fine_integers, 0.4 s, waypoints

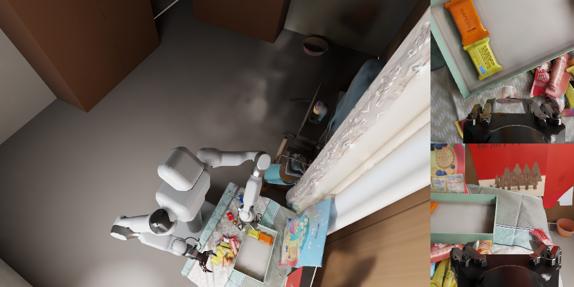R 302 -214 163, 81 10 -57, 13 -99 1, 88. L 356 94 100, 3 -6 -100, -31 -95 5, 45. Camera 367 -347 1858, -25 47 -84, 88 47 0
30175,-21376,16256,-27339,-1899,-14223,8780,35552,9428,10042,30475,-4876,552,4515

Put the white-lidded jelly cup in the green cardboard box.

30176,-21376,16256,-27339,-1899,-14224,8780,37947,7898,10364,30551,-2281,556,4316
